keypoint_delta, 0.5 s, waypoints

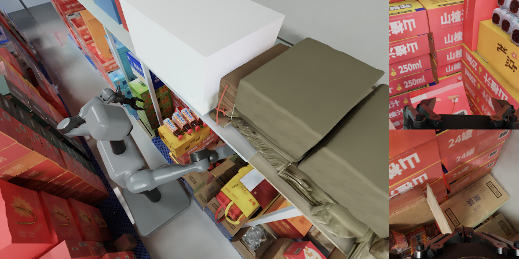R 287 1328 699, -6 91 40, 99 0 14, 0. L -429 1151 995, 80 57 17, 21 -1 -98, 89. Camera 1795, 0 84 55, 100 0 0

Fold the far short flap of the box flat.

R495529498501500500501500500
